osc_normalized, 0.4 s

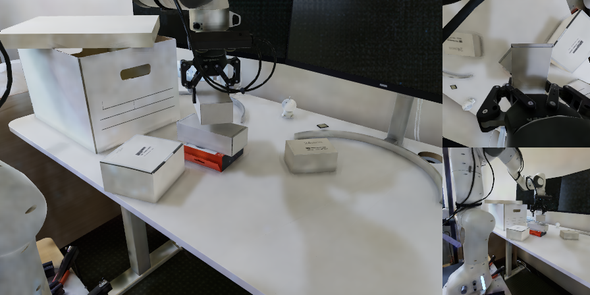R 526 100 160, 0 0 -100, -85 52 0, 78. Camera -13 -528 472, 59 65 -48, 74 -67 0

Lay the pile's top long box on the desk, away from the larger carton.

[-0.002, -0.001, 0.001, 0.000, 0.000, 0.000, -0.75]
